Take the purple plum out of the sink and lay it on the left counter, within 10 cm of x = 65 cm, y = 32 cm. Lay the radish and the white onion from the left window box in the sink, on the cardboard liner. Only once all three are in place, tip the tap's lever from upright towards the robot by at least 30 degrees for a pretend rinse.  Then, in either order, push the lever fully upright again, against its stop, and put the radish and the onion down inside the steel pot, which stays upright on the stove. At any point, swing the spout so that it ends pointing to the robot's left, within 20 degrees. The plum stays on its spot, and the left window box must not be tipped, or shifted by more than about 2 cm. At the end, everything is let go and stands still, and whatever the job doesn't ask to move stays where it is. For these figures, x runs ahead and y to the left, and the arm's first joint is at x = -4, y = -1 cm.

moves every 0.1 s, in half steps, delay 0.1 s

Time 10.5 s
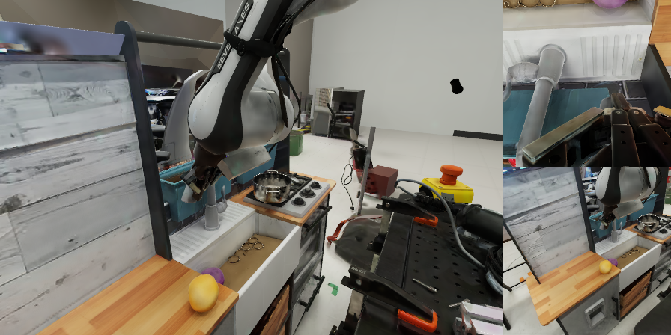C520 R470571394466591524443501418000e560441331

R545554461484494499514
R534544470486494499512
R525554482482492499519
R513564485478488498518
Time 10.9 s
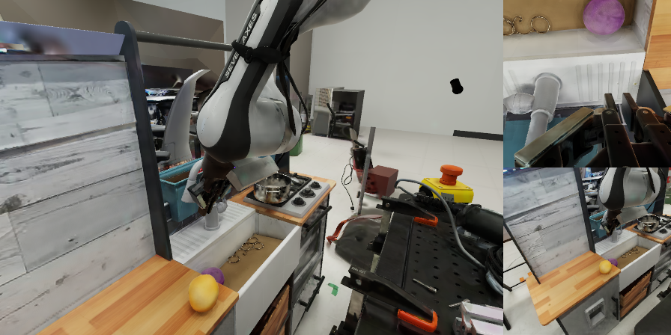C520 R476580390468593516443495418014e562442335

R503554486480488499517
R497564492478488498525
R492570493478486498517
R489562491480488499515
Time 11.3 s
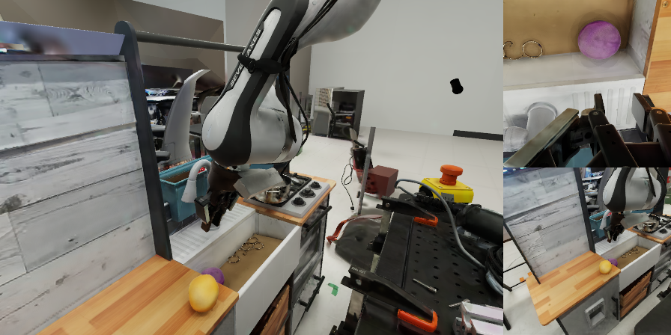C520 R478589387471595504446486417044e564448341

R486560493482488499522
R486554495484490501517
R484548495484490501514
R486540495486490501505
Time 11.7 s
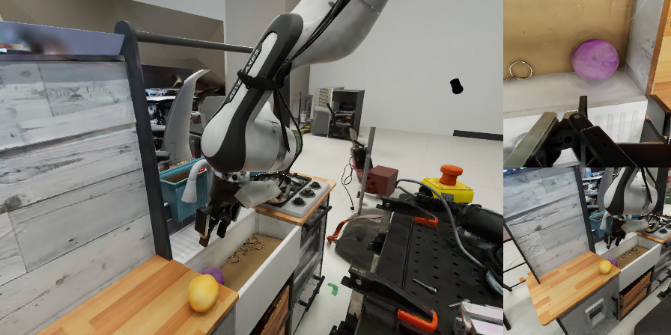C520 R478598386473596494448480417067e564455346

R486530499490490501500
R486524499492492503509
R486520499492492503509
R488518497492492503507
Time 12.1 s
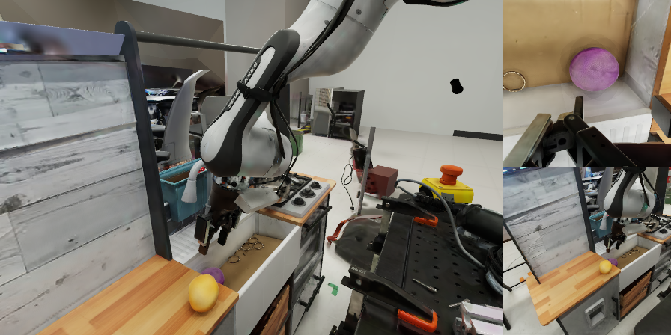C520 R478603385474596488449476417076e565461348

R488518499494492504500
R490518499494494502500
R490516499494494502500
R490510499496494504500
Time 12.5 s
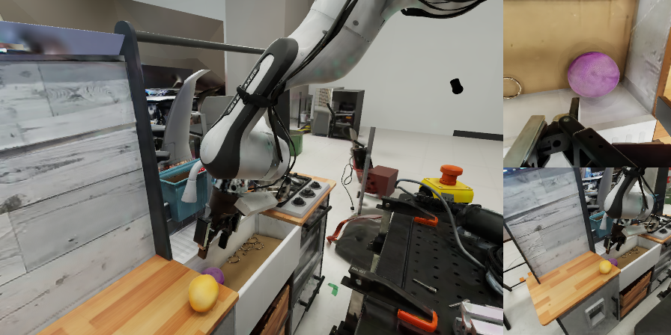C520 R478606385475596485450474418076e565464349

R490504501498494504500
R490500501500494504500
R492498499500494504500
R492496499500494504500
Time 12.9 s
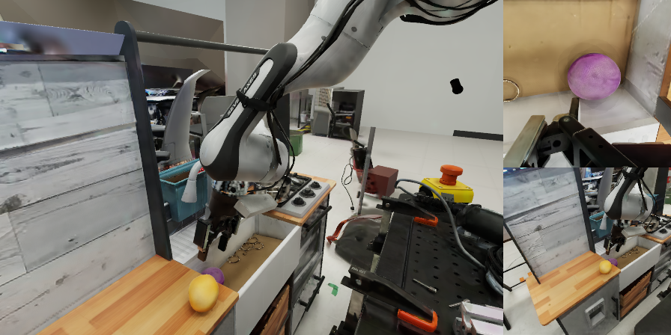C520 R478606385474595484450473418076e565466349

R494496500
hold
hold
hold
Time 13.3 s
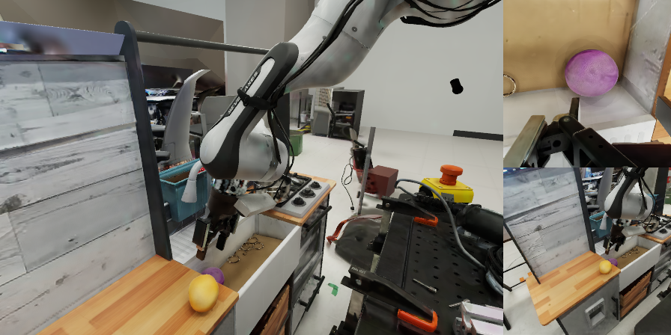C520 R477606385473595483452472417076e566466350

hold
hold
hold
hold
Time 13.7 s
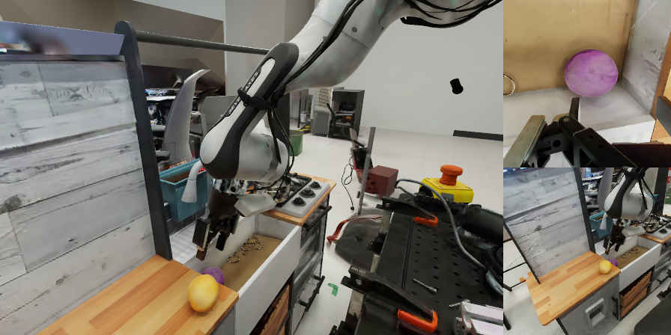C520 R477606385473595483453472417076e566467350

hold
R498512502502500502500
R496524504504500504500
R494542504504500506500
R492558505505502508500
R489568509505502508500
R489572511506504506500
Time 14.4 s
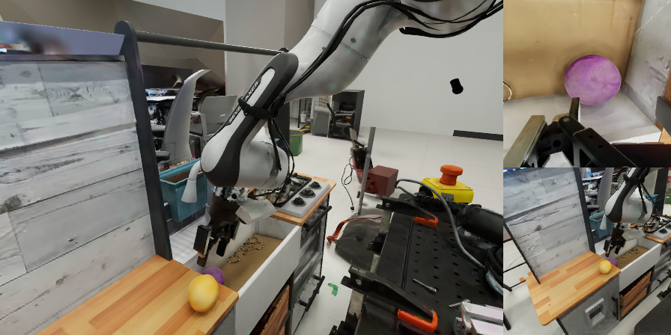C520 R477612384473595483454471416076e566471350

R489552513506504506500
R487546515506504506500
R485540513506502506500
R485534511506502506500
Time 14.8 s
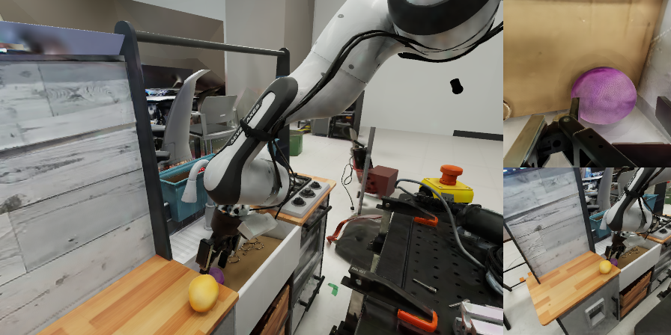C520 R478620384472594483453471416076e566479350

R487532509506502504500
R489530509506502504500
R489526509506502504500
R487520507
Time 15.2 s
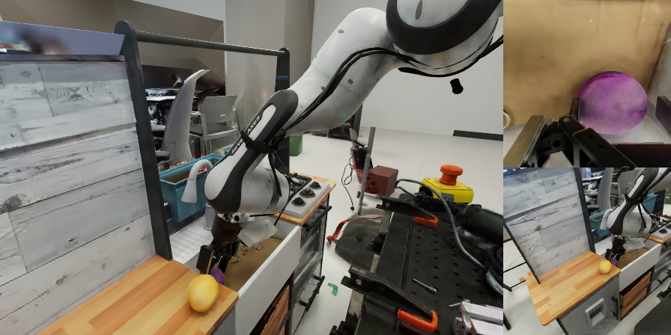C520 R477624385471594483453471417076e567484349

R487518507
R488518505
R490520505
R490520503
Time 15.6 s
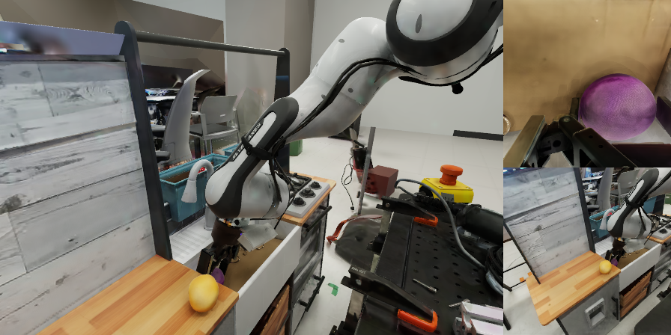C520 R477627385470594484453471417076e567487349

R490514501
R490508501
R490504501
R490502501
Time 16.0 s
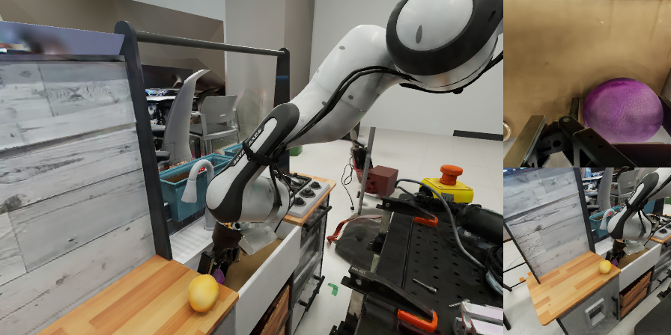C520 R477628385470594484453471417076e567489348

R490500501
R492502499
R496502500
hold
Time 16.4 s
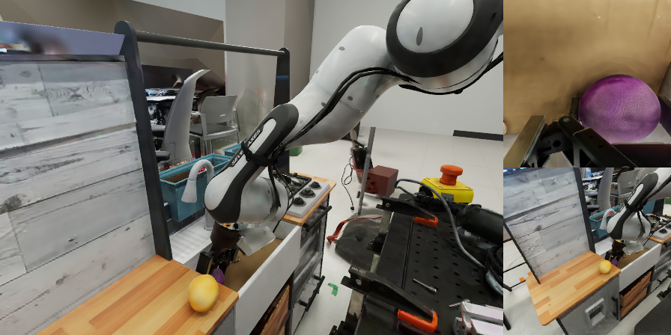C520 R476628385470594484454471416076e567490348

R502502504
R502502506
R502500504
hold
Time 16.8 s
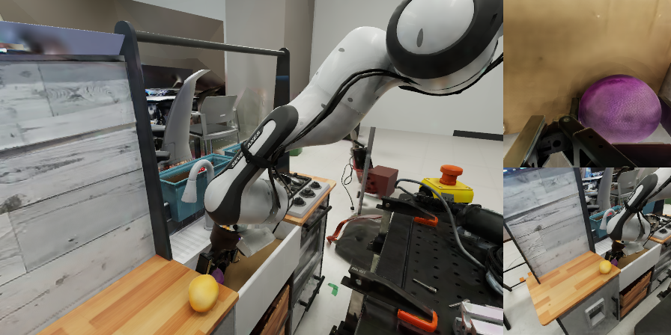C520 R476629385469594485454472416076e567490347

hold
hold
hold
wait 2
R500498500498500498460
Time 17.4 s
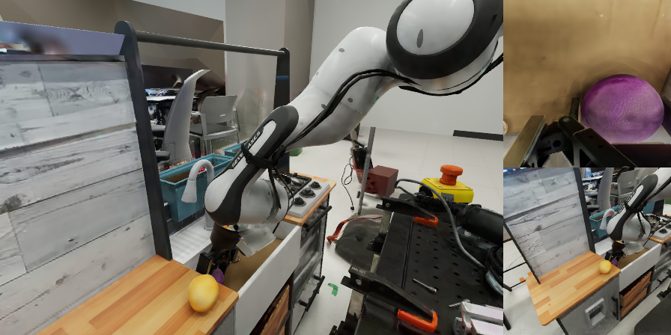C520 R476629386469594486454472416076e567490347

R500498500498500498460
R500498500498500500460
R502500496498500498460
R502500496498500498460
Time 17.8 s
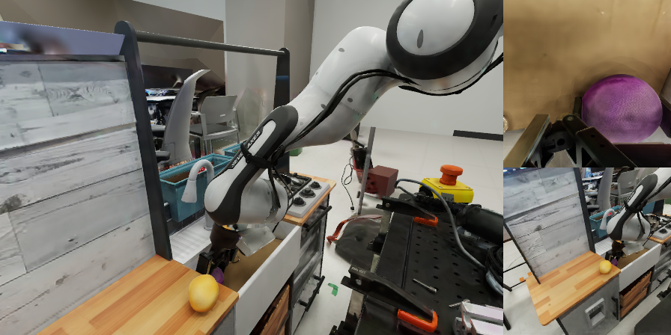C520 R476629386469594486454472416071e567490347

R502500496498500498460
R502500496
hold
hold
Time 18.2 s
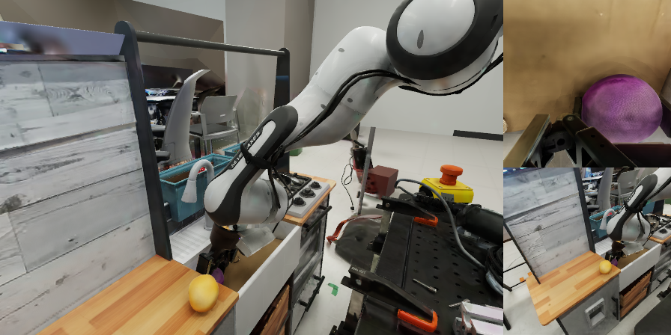C520 R476629386470594486453472416071e567490347

hold
R500484500
R500468500
R500440500
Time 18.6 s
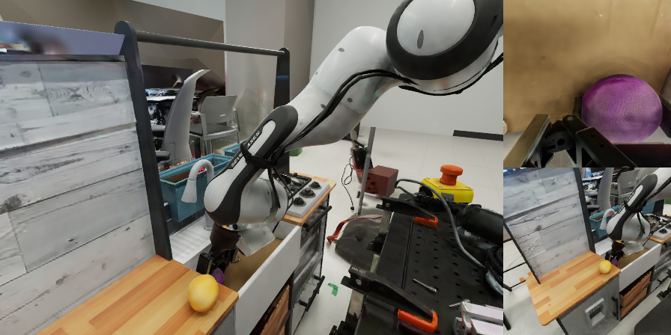C520 R476628386470594486453472416071e567490347

R504414496
R517384487
R527358484
R536338472502502500490
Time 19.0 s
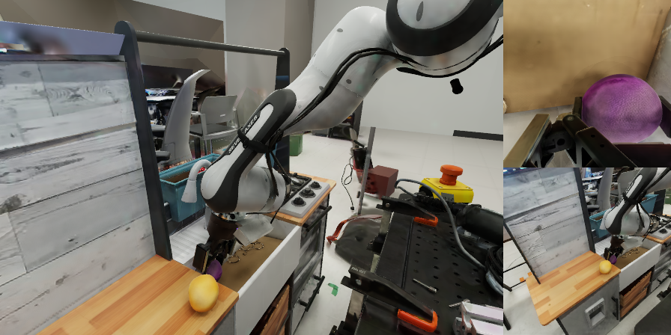C520 R475618386471594485454473416071e566478349

R543328459502504500490
R537364463
R516396441
R501430424502502500490
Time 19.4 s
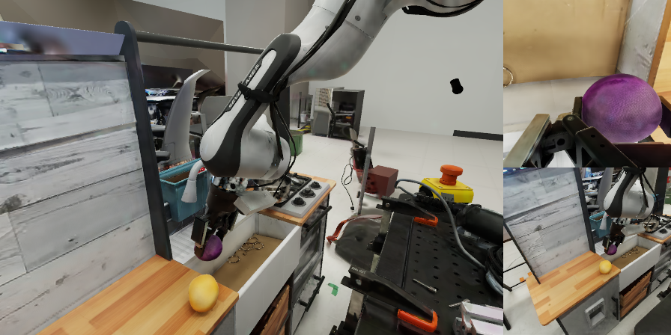C520 R476599383471595486453473416071e566460349

R482450413
R465464407506502500490
R454470411506502500490
R450474418508504501490
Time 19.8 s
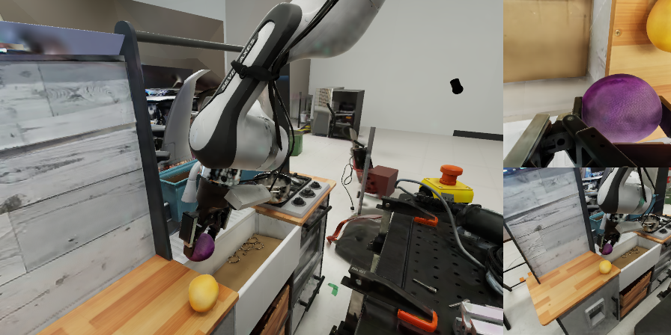C520 R471594370472595486453474416071e563453343

R466480445506504502490
R464482449506504502490
R457482451506504502490
R448480446506502502490
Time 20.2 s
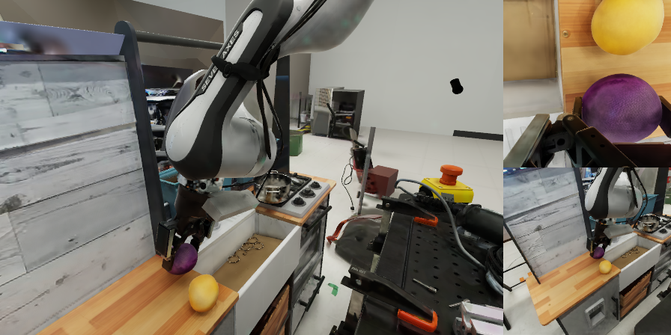C520 R465592361473595488452475416071e559452337

R455484455
R452486448
R450490444
R448494444502502500490
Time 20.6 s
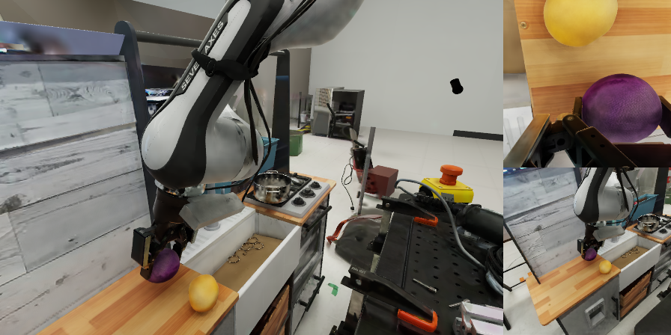C520 R457589352472596490452477416071e556453329

R446502440
R444510438
R454516447502502500490
R465522459
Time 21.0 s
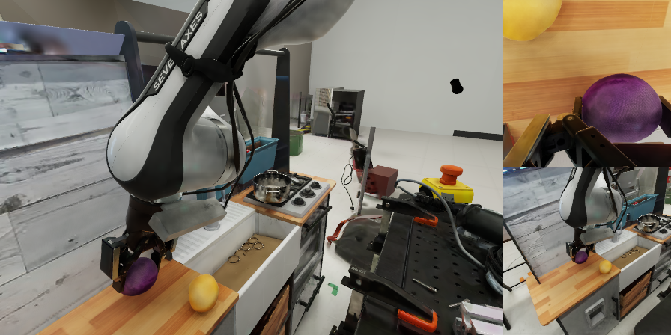C520 R449588342473596491451478416071e553455322

R472532468
R474540472
R481534483
R486540493
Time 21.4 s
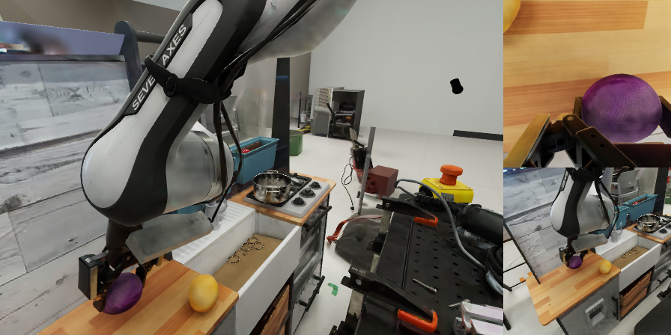C520 R446591337473596491450478416071e551459319

R490540499
R494542504
R494538504
R494532502
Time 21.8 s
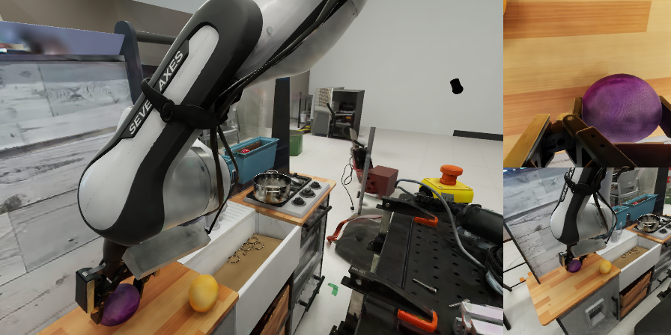C520 R445596336473596491450478416071e550464318

R494528502
R496526502
R496526500
R496526500
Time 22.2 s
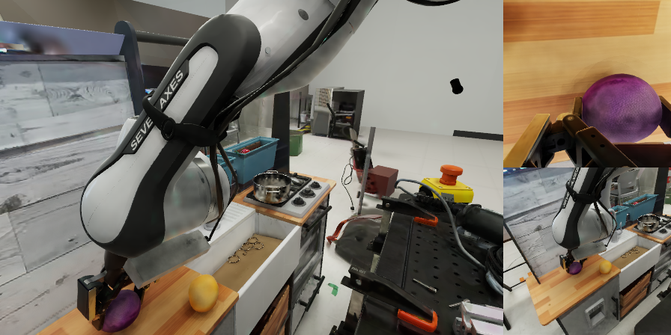C520 R445600336473596491450478416071e550467318

R496522500
R498516502
R498512502
R498508502
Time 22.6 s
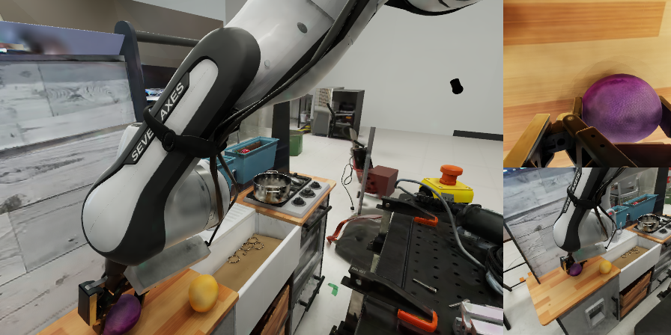C520 R444602336473596491450478416071e550469318

R498506502
R500506502
R500506502
R500506502
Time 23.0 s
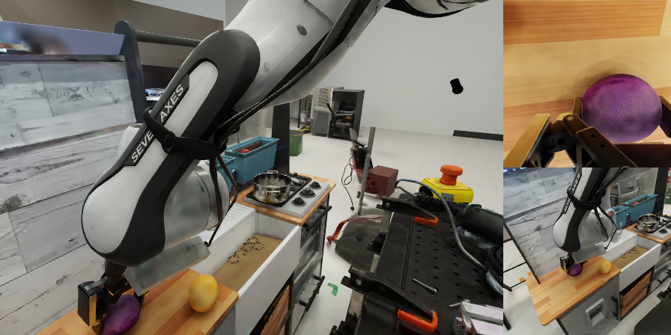C520 R444602336473596491450478416071e550470318

hold
hold
hold
hold
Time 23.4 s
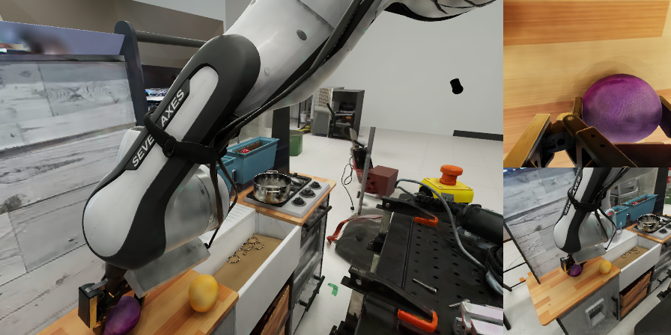C520 R444603336473596492450478416071e550471318

hold
hold
hold
hold
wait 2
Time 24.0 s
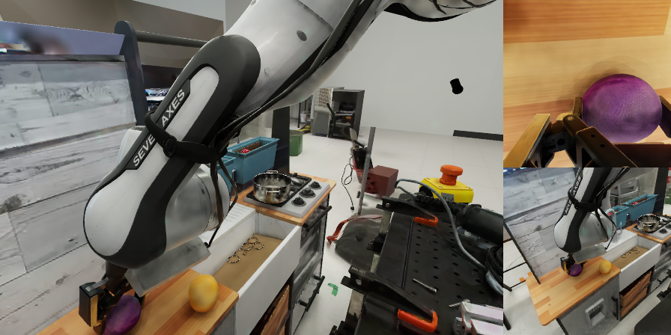C520 R444603337473596492450479416071e550471318

R500500496
R500500496500500500516
R500500498500500500516
R500500498502500500516
R502500500502500500509
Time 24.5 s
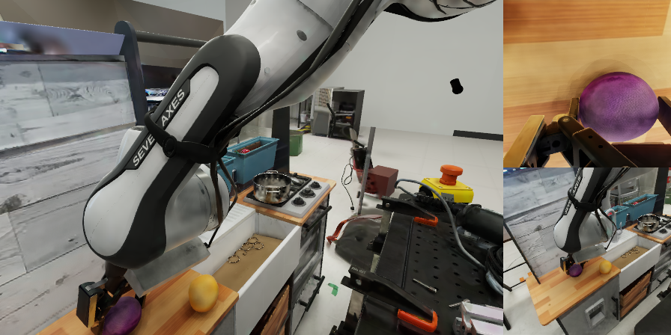C520 R444603336473596492450478416086e550471318

R502500500
R502500500
R502500500
R502500500
R502500500
R502500500
R502500500
R500482500
R500464500
R511436513
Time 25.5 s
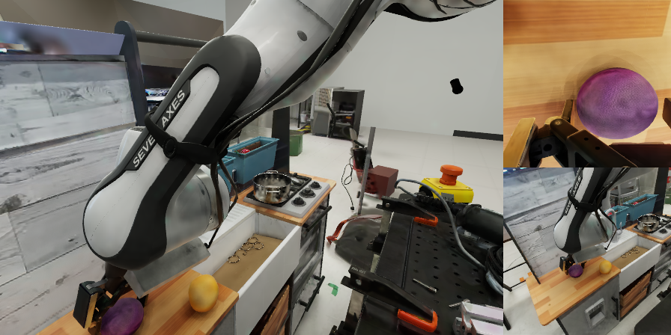C520 R444603336472596492450479416086e550470318

R524412526502498498500
R543412547504496498500
R562422563506494496500
R575438574506492496500
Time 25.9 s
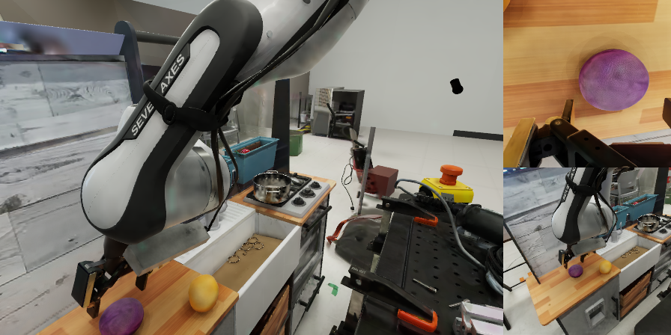C520 R444594340472596494450480416086e551462319

R566458555504494498500
R566462553504492498495
R565460551506492498495
R566454557506490500500
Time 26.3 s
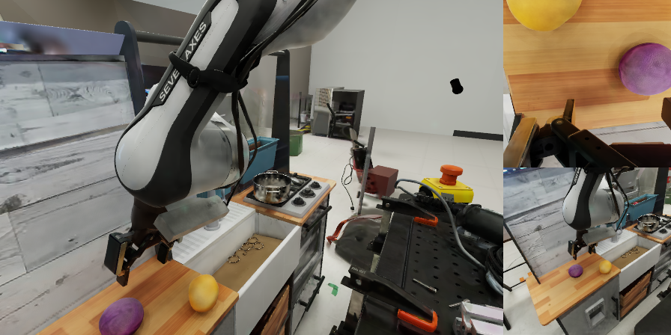C520 R453588351473596497451484414081e554452324

R553458544504492500500
R557456548504490500500
R558456552504490500500
R564452559506490500500
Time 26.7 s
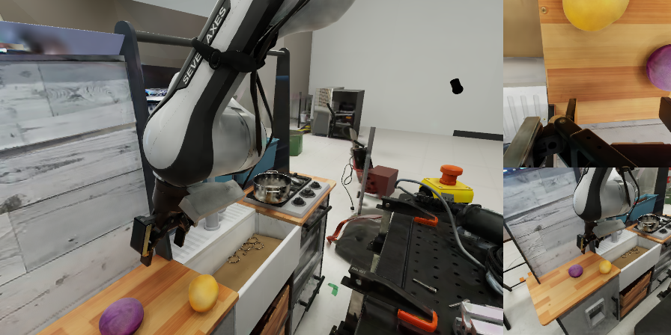C520 R460584359473596499452486413081e556447327

R551460544504492500500
R553458544504490500500
R555456546504490500500
R560452554506490500500
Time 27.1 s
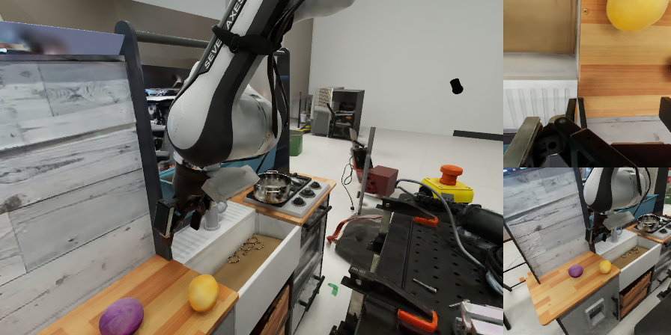C520 R467580369474596502454490412081e560441330

R549458544504492500500
R553456548504490500495
R555456550504490502495
R560454558506490502500
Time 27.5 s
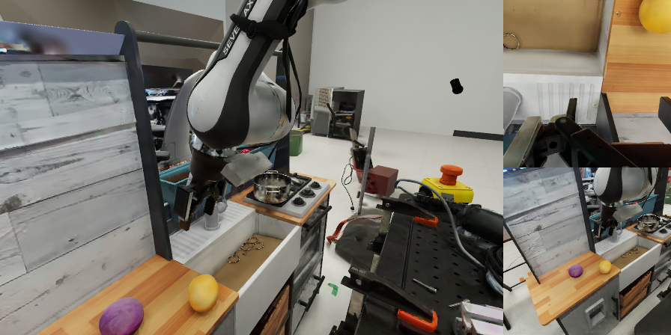C520 R474576377474596505456492411076e564436334

R549460544504490502500
R551458546504490500500
R551456548506490500500
R556452554506490500500
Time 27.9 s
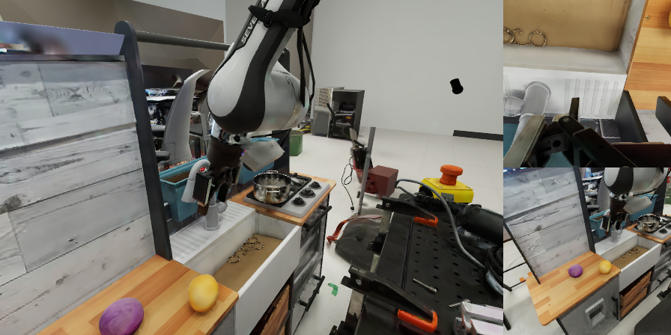C520 R481572385474596507458495410076e568433337

R545460543504492502500
R547458549506490502500
R548456554506490502500
R552454562506490500500
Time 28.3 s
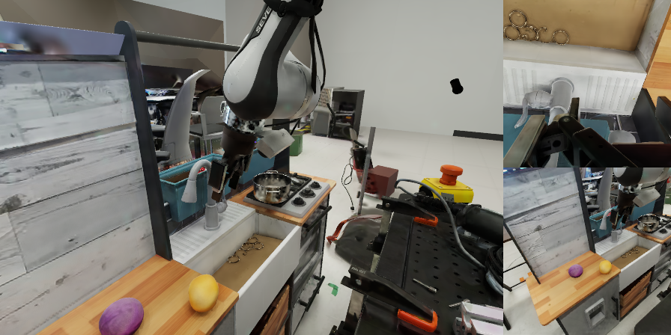C520 R488567395474596509460498409076e572429340

R541460547506490500500
R534458553506490500494
R530456556506490500494
R529456566506490500500
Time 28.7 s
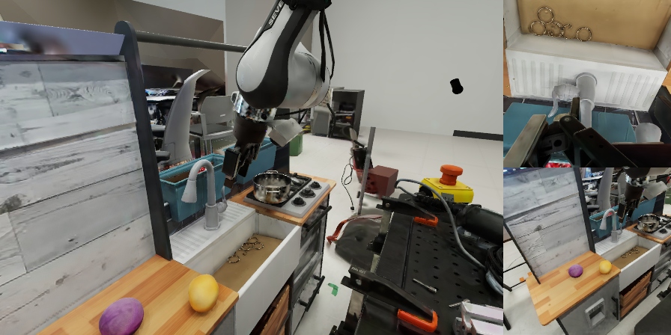C520 R493563404473596512461501408070e576426343

R521454576506490500500
R512454583506488500500
R499462570504490498500
R490470555502490498500
